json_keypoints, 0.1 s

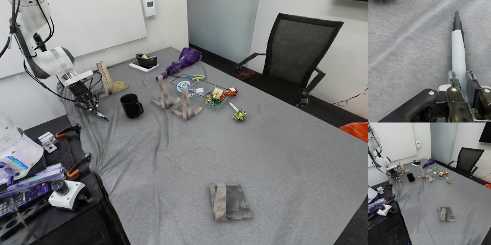R 308 188 25, 17 -67 -72, -97 -26 1, 14. Camera 263 -713 611, 40 62 -68, 81 -59 -6
{"arm": {"points": [287.7, 268.8, 111.2, 324.7, 192.1, 24.9, 292.0, 183.5, 25.2]}}

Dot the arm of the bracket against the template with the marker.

{"arm": {"points": [287.7, 268.8, 111.3, 320.6, 191.1, 25.0, 296.0, 184.7, 25.2]}}
